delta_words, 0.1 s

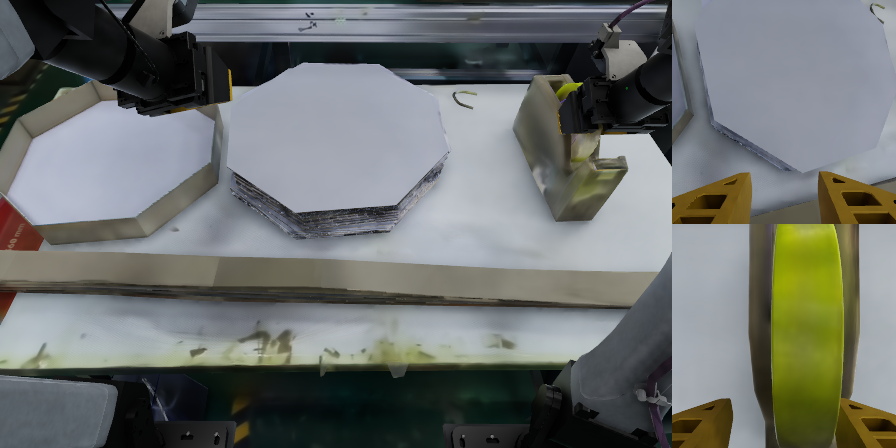R 368 419 500, -8 88 47, 100 6 5, 48. L -150 304 419, 36 75 56, 93 -33 -15, 29. Camera 551, 0 80 61, 100 0 0

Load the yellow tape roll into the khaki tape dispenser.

R left 2 up 52 near 41 tipnear 2 open 1 L tipaway 0 open 1
